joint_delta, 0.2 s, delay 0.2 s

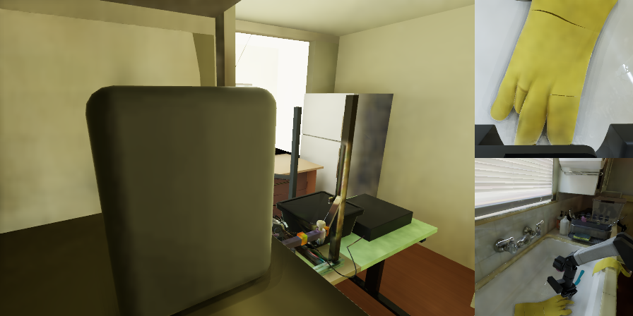R joints -9 159 117 -46 -14 -70, 480 -77 26, 8 23 -97, 88 -48 -4, 41. Camera 710 864 958, -46 -85 -26, -88 48 0

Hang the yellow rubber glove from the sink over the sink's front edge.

R505518516521497506501
